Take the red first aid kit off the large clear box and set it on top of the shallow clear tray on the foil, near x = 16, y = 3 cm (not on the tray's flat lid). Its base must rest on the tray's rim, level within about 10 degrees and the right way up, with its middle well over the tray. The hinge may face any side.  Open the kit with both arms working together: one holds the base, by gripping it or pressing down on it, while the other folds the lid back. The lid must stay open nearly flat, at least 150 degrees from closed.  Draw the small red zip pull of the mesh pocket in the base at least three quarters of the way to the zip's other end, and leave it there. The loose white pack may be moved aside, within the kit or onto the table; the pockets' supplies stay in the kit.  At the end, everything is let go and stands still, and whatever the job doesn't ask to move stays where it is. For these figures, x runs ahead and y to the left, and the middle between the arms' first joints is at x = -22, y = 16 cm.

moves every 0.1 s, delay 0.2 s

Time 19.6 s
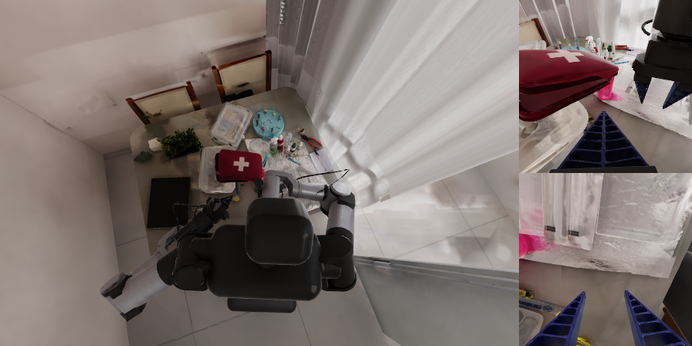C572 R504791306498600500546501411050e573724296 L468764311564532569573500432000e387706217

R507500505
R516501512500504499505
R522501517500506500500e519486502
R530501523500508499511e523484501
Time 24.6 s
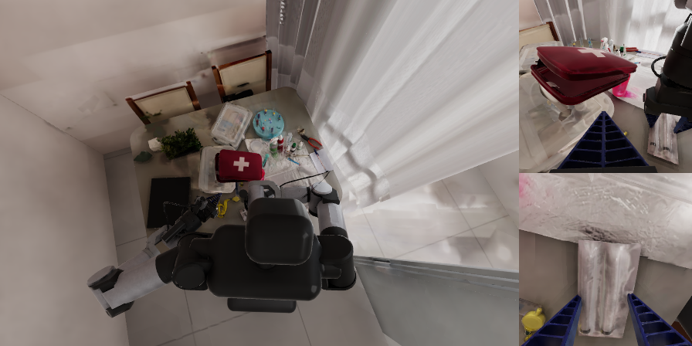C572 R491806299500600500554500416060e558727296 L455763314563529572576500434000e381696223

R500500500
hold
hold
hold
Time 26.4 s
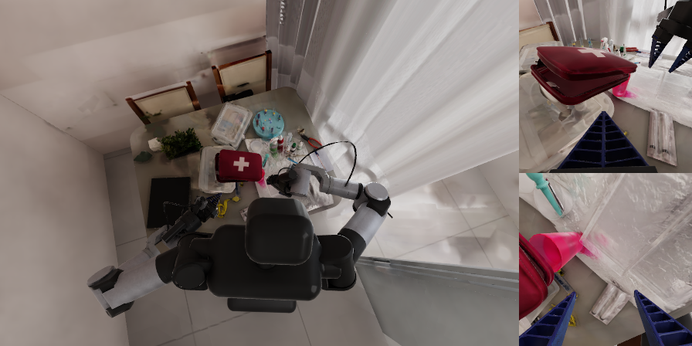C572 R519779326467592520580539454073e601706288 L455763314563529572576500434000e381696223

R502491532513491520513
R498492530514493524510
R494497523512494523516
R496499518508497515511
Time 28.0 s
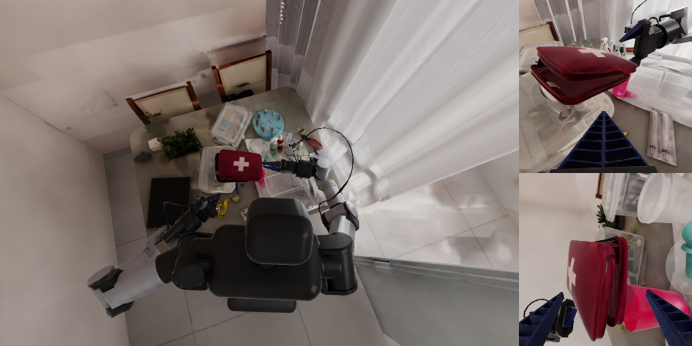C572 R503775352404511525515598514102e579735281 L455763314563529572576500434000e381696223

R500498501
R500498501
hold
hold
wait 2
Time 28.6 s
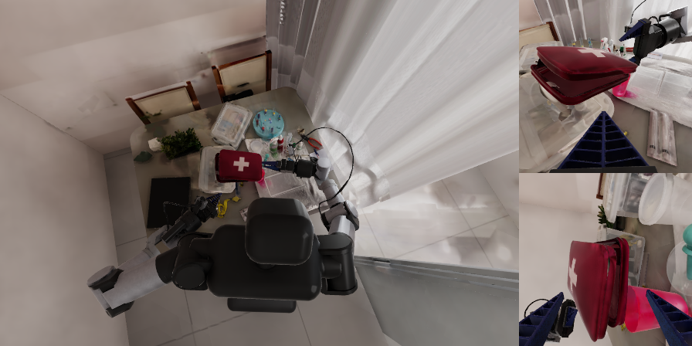C572 R504774353404511525515598514102e579735281 L455763314563529572576500434000e381696223

R496500502
R491500503501501500500
R483499504503501500500
R477499504504501501500
R477500504
R480501505
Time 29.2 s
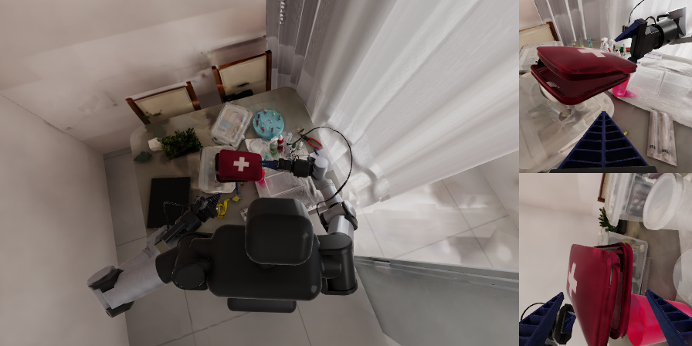C572 R499774354404510527515597517102e577736281 L455763314563529572576500434000e381696223

R482501505
R481501504
R484501504
R487501503
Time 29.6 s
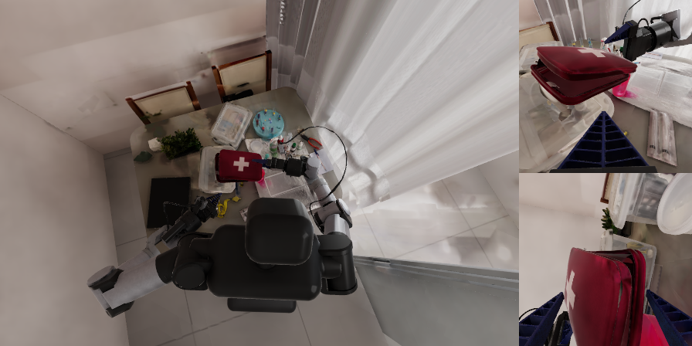C572 R491774356404508528514597518102e572737283 L455763314563529572576500434000e381696223

R493499501
R497497499
R499493499499499499500
R499491499
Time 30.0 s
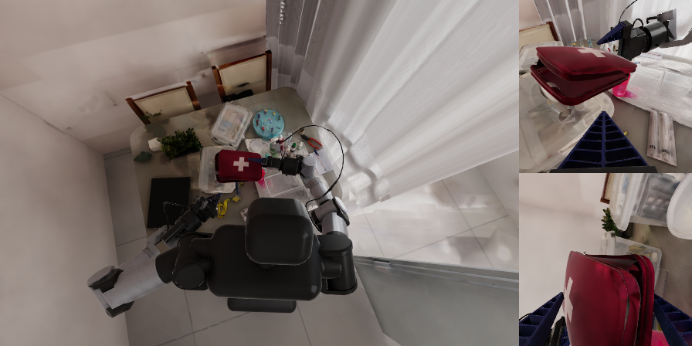C572 R487773358404508528514597518102e570736285 L455763314563529572576500434000e381696223

R500487500496498501494
R501486500492497502494
R501485501492497503490
R501486500492497503493
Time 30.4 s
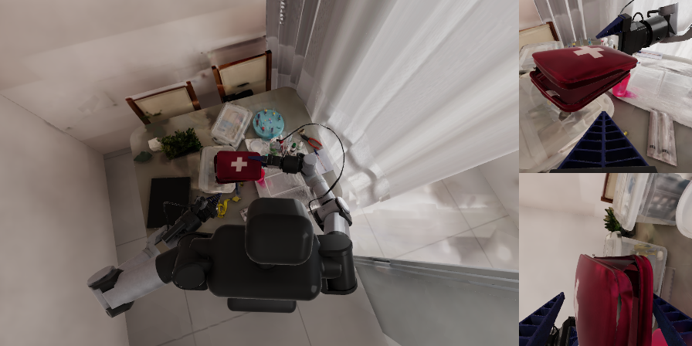C572 R487768358404510526513599511098e572735285 L455763314563529572576500434000e381696223

R501492494493495501489
R501497489496493500492
R500502486496493501490
R499503486496493501493
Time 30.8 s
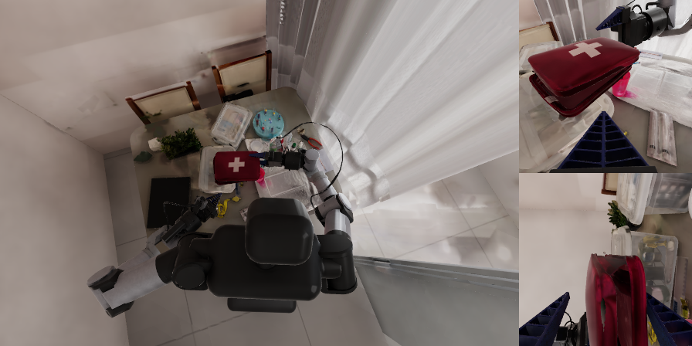C572 R488764356402509518510599503085e572732289 L455763314563529572576500434000e381696223

R499503489498495500494
R499502493499497500500
R499501495
R499501498
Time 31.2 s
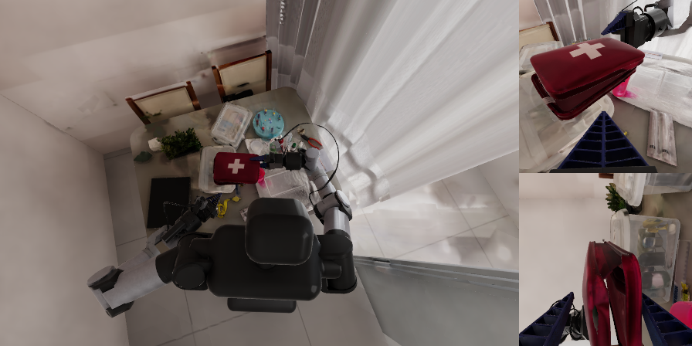C572 R488765352401509511509600499077e570731290 L455763314563529572576500434000e381696223

hold
hold
R499499498
R499499498
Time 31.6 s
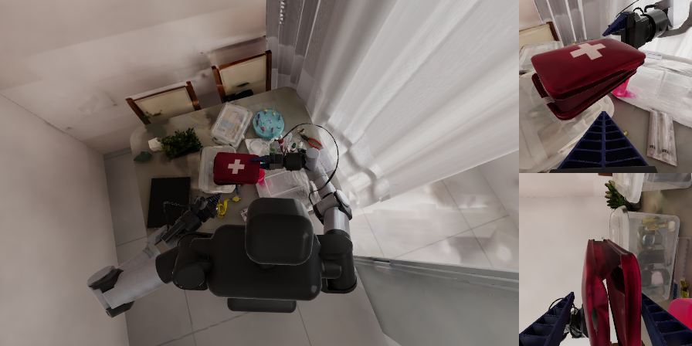C572 R488765352401509511509600499076e570731290 L455763314563529572576500434000e381696223

hold
hold
hold
R500499499500499500495
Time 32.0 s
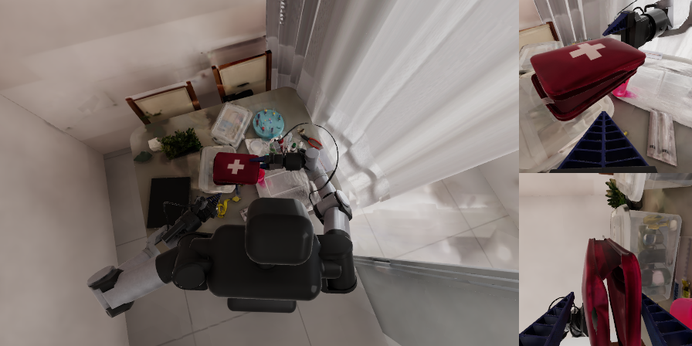C572 R488765351401509510509600499076e570731291 L455763314563529572576500434000e381696223

R500498499500499500495
R500495499500498500490
R500494498500498500492
R500494498500498500491
R500496498500498500494
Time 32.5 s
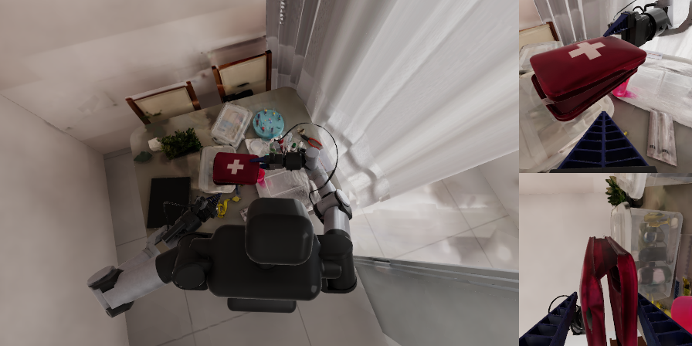C572 R488764351401509508509600499066e570730291 L455763314563529572576500434000e381696223

R500497499500499500460
R500498500501499500460
R499498500501499500460
R499498500500500500460
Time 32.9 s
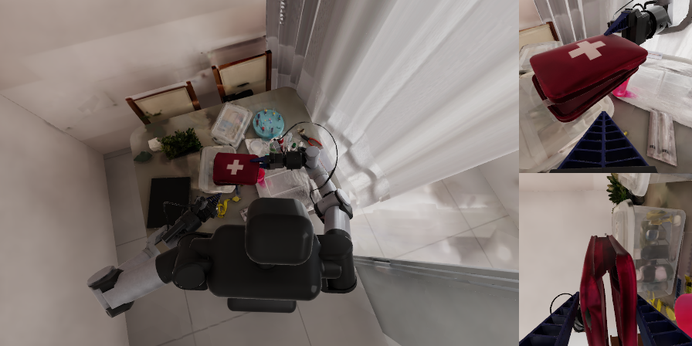C572 R488763350401510507510600499063e571730291 L455763314563529572576500434000e381696223

R499499499500500500460
R501498499
R501496499
R501491499500500501490
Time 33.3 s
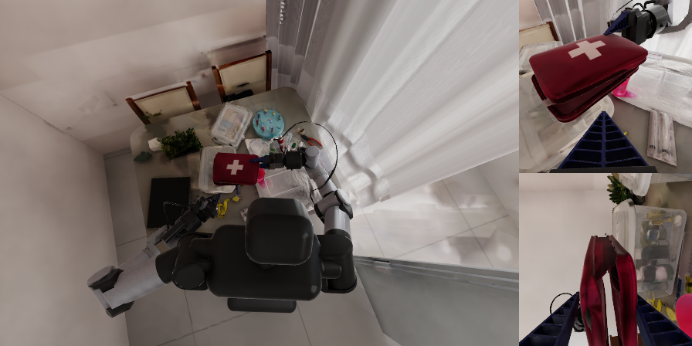C572 R488763350401510507510600499062e571730291 L455763314563529572576500434000e381696223

R501489498500500502490
R501489499
R501492500
R501495501
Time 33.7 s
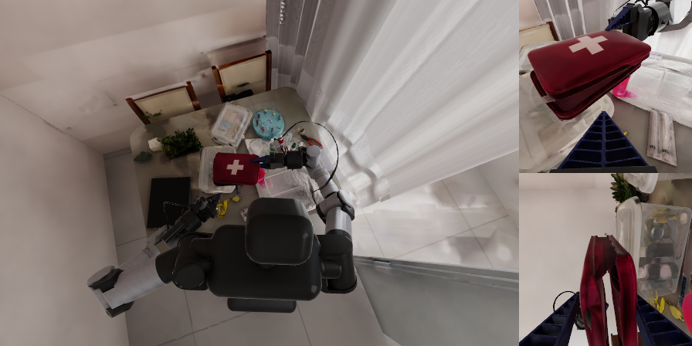C572 R488759349401509506509600499062e573730290 L455763314563529572576500434000e381696223

R500497501
R500498501
R500498501
R501498501
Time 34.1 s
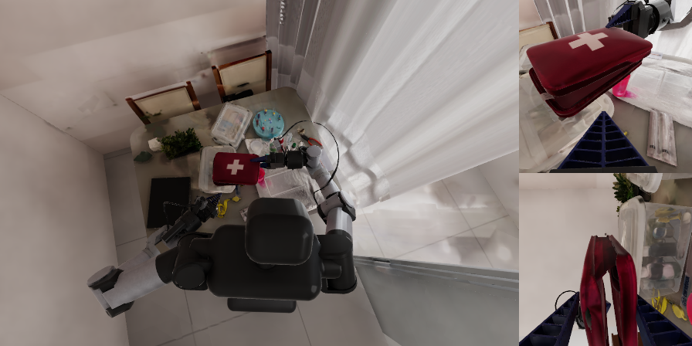C572 R488759349401508506508600500062e574730290 L455763314563529572576500434000e381696223

R501498501
hold
hold
hold
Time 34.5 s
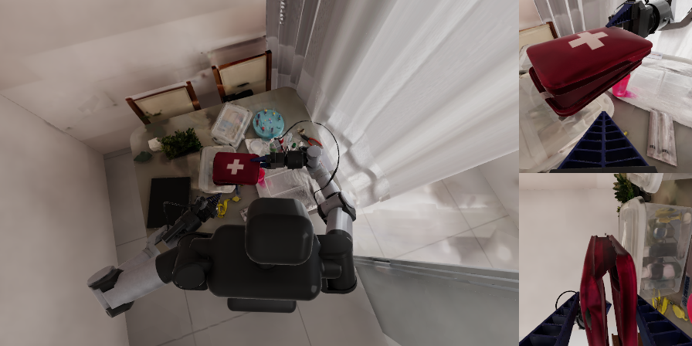C572 R489758349401508507508600500062e575730289 L455763314563529572576500434000e381696223

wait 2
R502500499500501500490
R504500498500502500490
R508501495500505501490
R512501493500507501490
R518501489500509500490
R521500487500511500490
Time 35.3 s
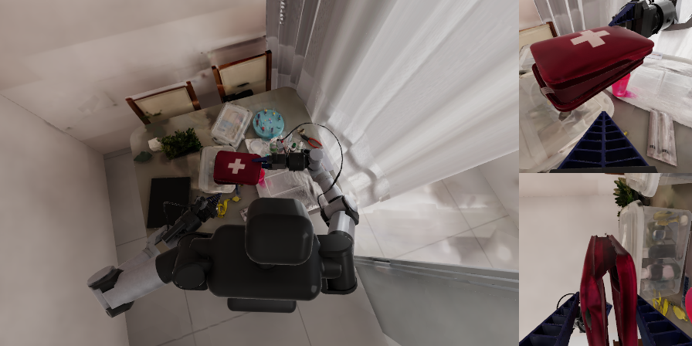C572 R492759348401507514507600498062e581733282 L455763314563529572576500434000e381696223

R526501483500514500490
R529502481499516501490
R532502480499517501490
R533503479499518500490
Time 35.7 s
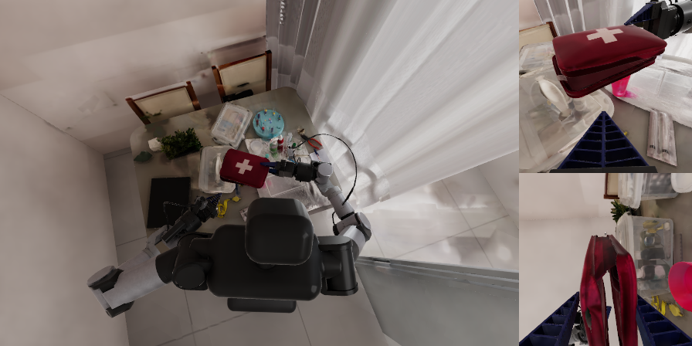C572 R503759343406507534506600496062e592737263 L455763314563529572576500434000e381696223

R533503479500518500490e505503435
R533503479500518501490e497502436
R534503481499519501490
R534504480499519500490
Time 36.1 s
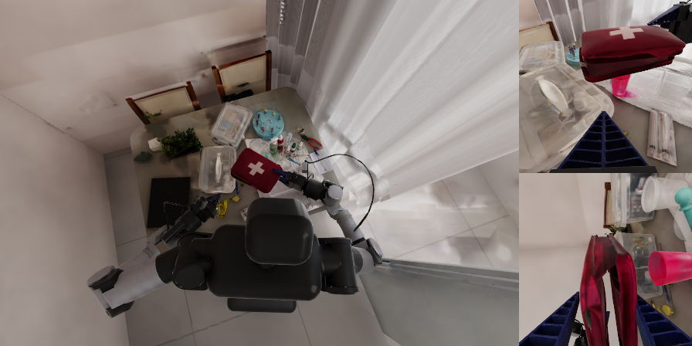C572 R516760337417507555505600494062e597738241 L455763314563529572576500434000e381696223

R532504480499518501490
R533505480499518501490
R533507481499519500490
R532509482499519501490e457496455
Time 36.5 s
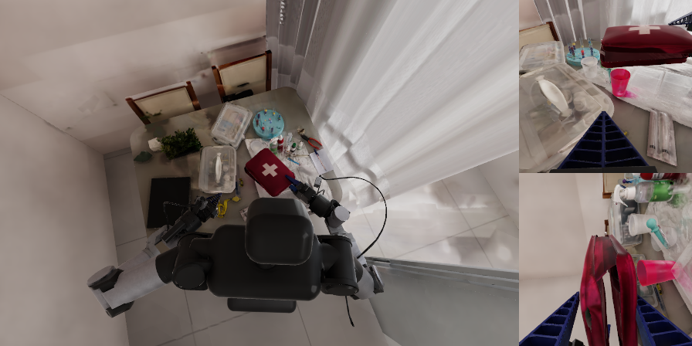C572 R532762329437507578502600492062e590736215 L455763314563529572576500434000e381696223

R528514485499519501490e450499464
R525518487499519500490
R520523490498511500490
R516527493498503500490
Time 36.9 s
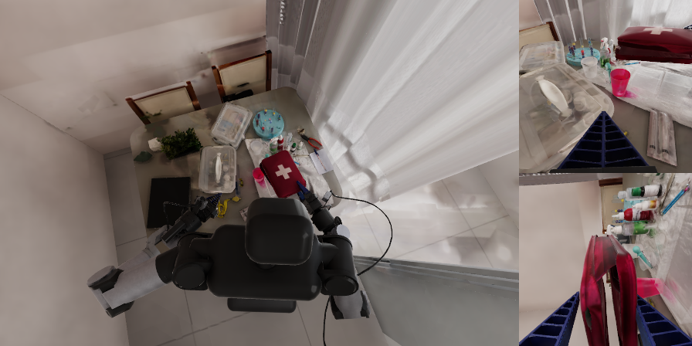C572 R544766324458508591499600491062e577735201 L455763314563529572576500434000e381696223

R511529498498500499490
R507529500
R503524501
R502521501499500499490e504506509
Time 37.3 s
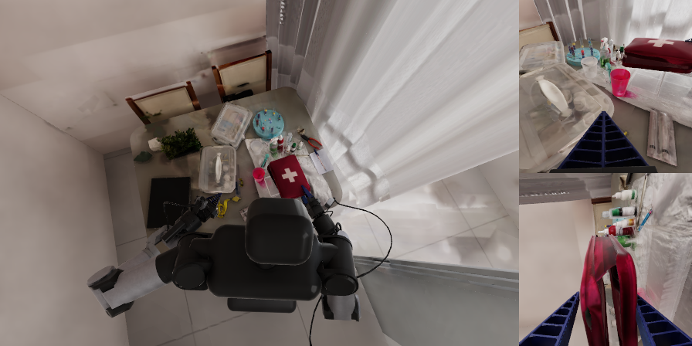C572 R550777322464510593499599488062e570736200 L455763314563529572576500434000e381696223

R500516501e507503506
R497514500498499499490
R495512500 L504501501
R496512500 L508501501
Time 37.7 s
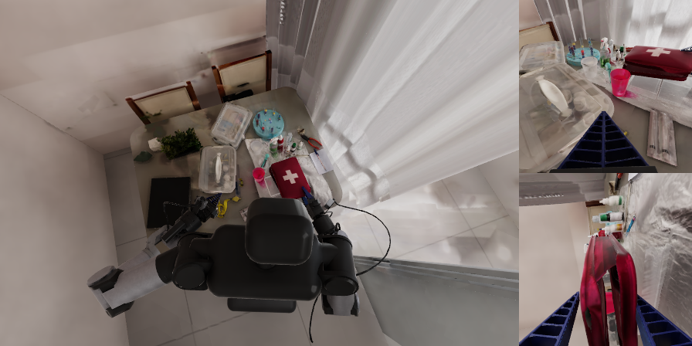C572 R552785322465512593500599487062e571739204 L455763314563529572576500434000e382697223

R496509502496499499514 L517501503499501501500
R497506503493499497508 L524502505498502502500
R495505503491499495515 L535502507498503502500
R493505503491499496508 L542504508498503503500
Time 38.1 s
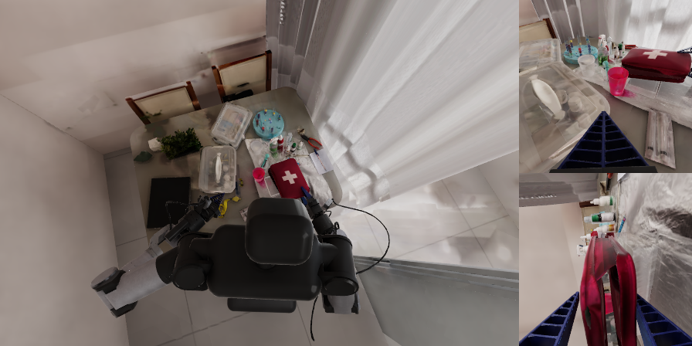C572 R552789323465517592501598482067e573739205 L459765314563532571575500434000e384702222

R493504503492499496513 L548503509498504503500
R493505503492499496509 L550503510497504502500
R495501498496497497505 L551503510497504502500
R497498492500496499500 L552503510498504503500e548554512
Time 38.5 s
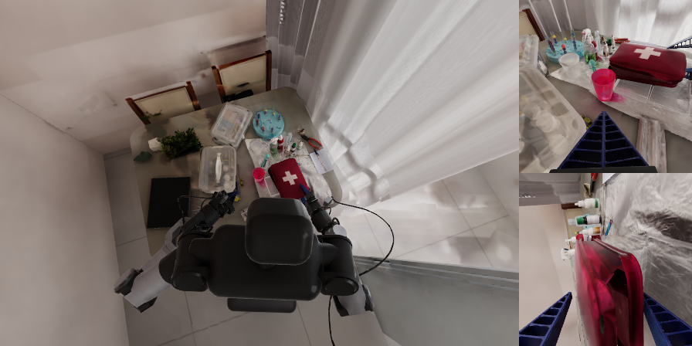C572 R551792325468533589508594468086e583735205 L478769318564539566571500430000e395723222

R503498482502497500500 L552503510497504503500e551549517
R508497476502497500500 L551505510497504503500
R509497474502496499500 L546511510497504503500
R508496474503496499500 L542517508496504503500
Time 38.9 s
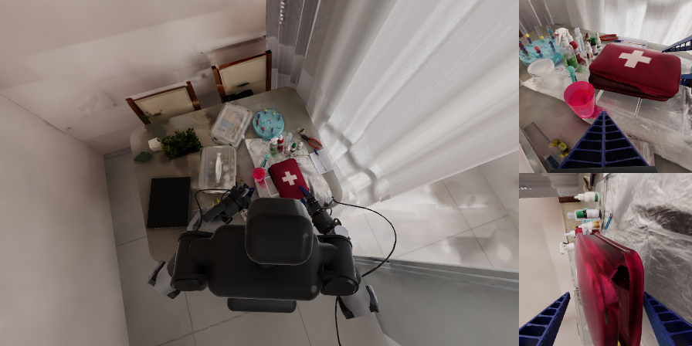C572 R552789319463531588509595470087e585732202 L499772323565546560568501426000e413742229

R497493478502496500500 L532523507497503503500
R488491482502496500500 L524525507497501503500
R479486486503494500500 L515527506497500504500
R478486487503495500500 L512525505497500503500
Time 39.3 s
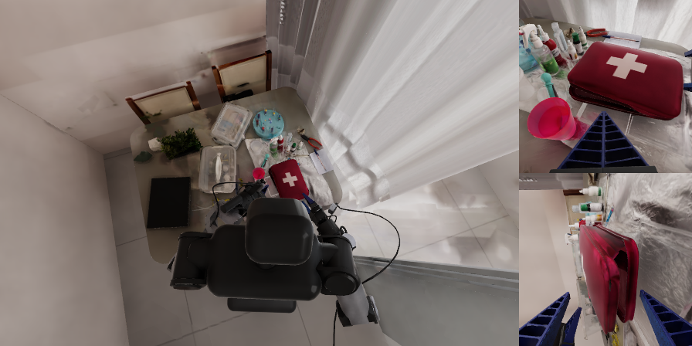C572 R552786311459528587511596474087e582728197 L511779326565551556565500424000e425750237

R482490490502496499500 L507518503
R487495493501497500500 L504510502e496500511
R493499496 L502504501e494499510
R496501498
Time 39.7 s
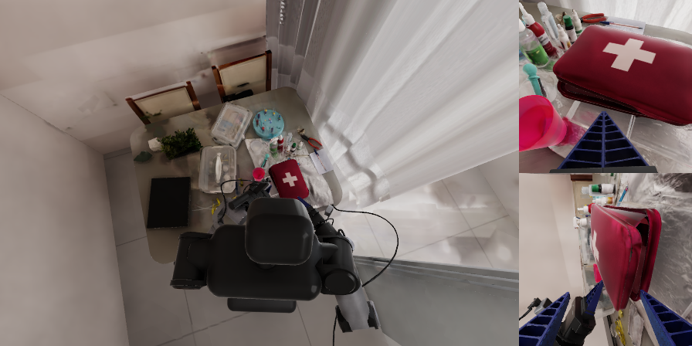C572 R545781307453524585512597479087e580726194 L515788328563555554566499424000e429751240

R497502498
R497502498
R498502498
R498502498
R498502499
hold
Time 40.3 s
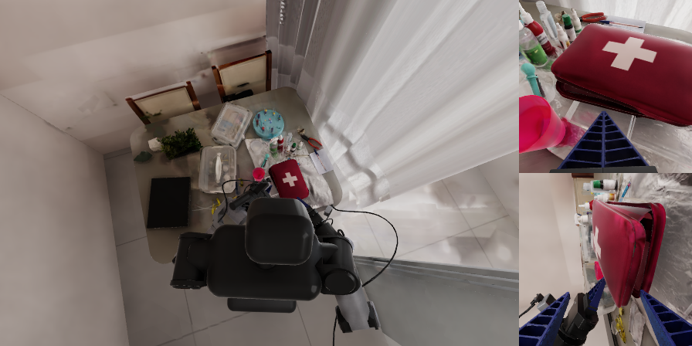C572 R545781306453524585512597479087e580726193 L516789328564555554565499424000e428751242

hold
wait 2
R498501501 L502502502
R496501503 L504505504
R493501506 L509508508
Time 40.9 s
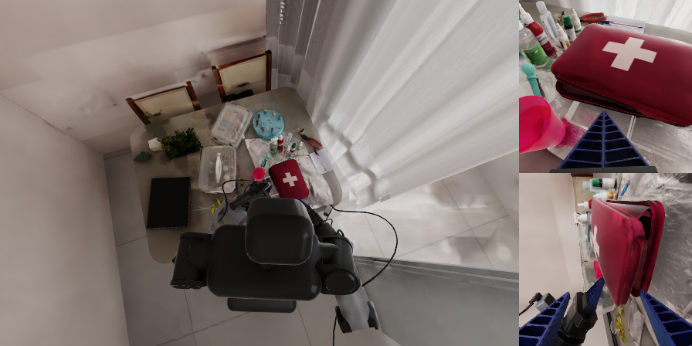C572 R544781306453524585512597479087e580726194 L516789329563555554565500424000e428751243

R492501508 L512511511e505502518
R492499510 L510510509e502501519
R494498512 L507509507
R494498512 L505507504
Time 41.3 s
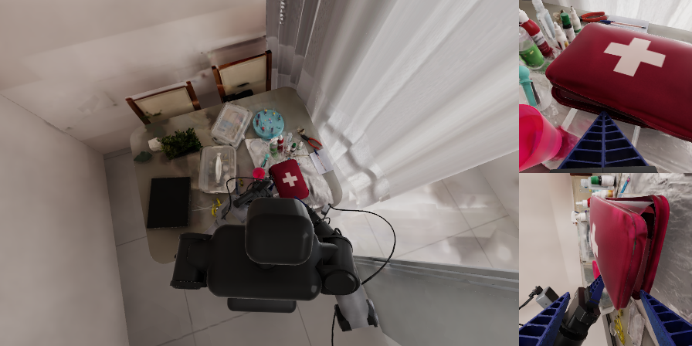C572 R542782309453524585512597479087e581728195 L520793332564555554565499424000e430752247

R494499512 L504506502
R495499510 L503505500
R497499508 L503505500e497499509
R499494504500499500500 L501504500e494498510
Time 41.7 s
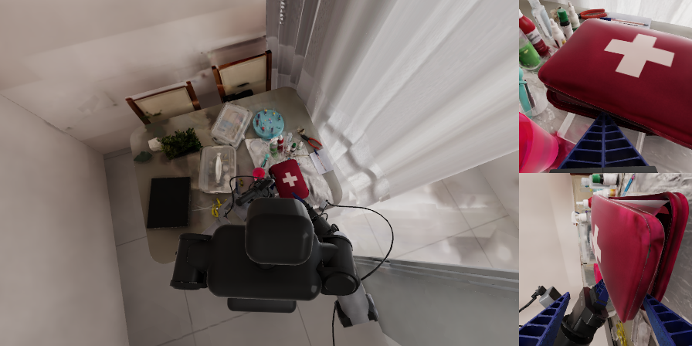C572 R539782313453524585512597479087e582729198 L521795334564555554565499424000e430752250

R500490501501497501500 L499503499
R502478500503493502500 L499502499
R506470502504490502500 L499502499
R515460506505487502500 L499502499
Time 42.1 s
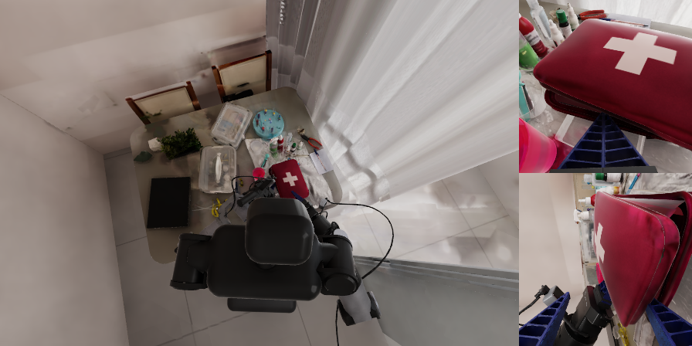C572 R539778314448523582512597481087e587728201 L522795334564554554565500424000e429752252

R523454508506484503500 L499502499e496498506
R533458515502486499500e539485527 L499502499e495498507
R540466520496490495500e542477530 L499502499
R545477524494492491500 L499502499
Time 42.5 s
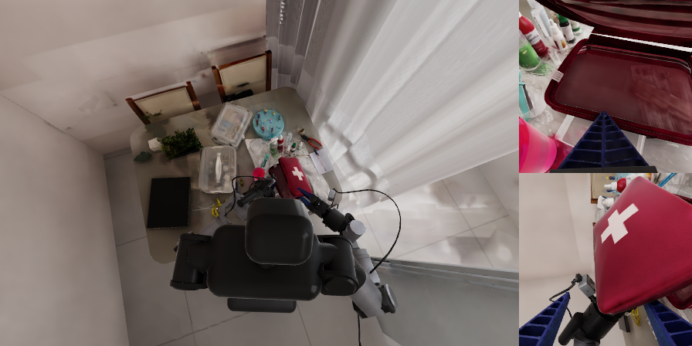C572 R547762317432518571512598486087e601722209 L522795334564555554565500424000e429751253

R547487526492493490500 L499502499
R546503528487497485500
R544514530483500479500
R536528526482502479500 Le496498507
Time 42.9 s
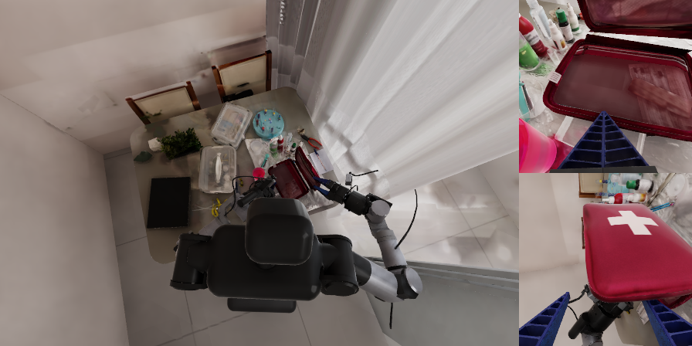C572 R566757327430538560529592475087e616709226 L522795334564555554565499424000e428751253

R532537523482503480500 Le496498507
R523540516484505485500
R516535514489506488500e500501529
R508534508490505490500e497509522
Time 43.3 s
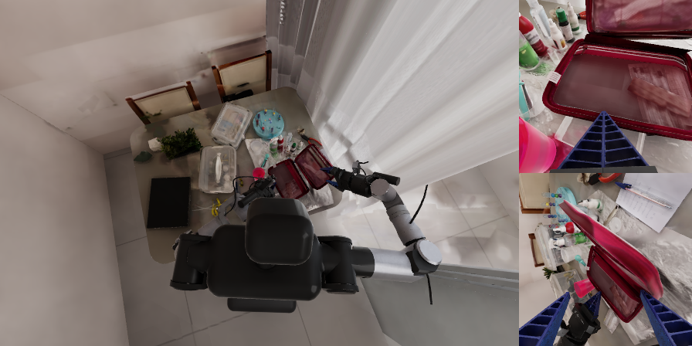C572 R579771337449570550550571451087e623697244 L522796334564555554565499424000e427751254

R503530508491505492500
R501522505493504495500
R499515502496502497500
R500502501497502497500
